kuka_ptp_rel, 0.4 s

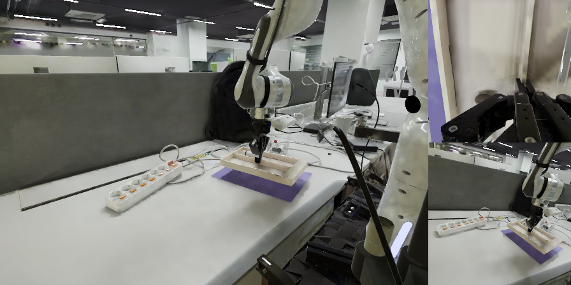R joints -3 24 -13 -136 19 160 -45, 473 -162 74, 1 0 -100, -19 98 0, 5. Camera -6 516 407, 70 -65 -31, -68 -73 0

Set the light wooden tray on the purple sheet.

PTP_REL {A1 -1.91, A2 4.96, A3 2.44, A4 1.68, A5 2.64, A6 3.21, A7 -2.19}
GRIP(0.2)
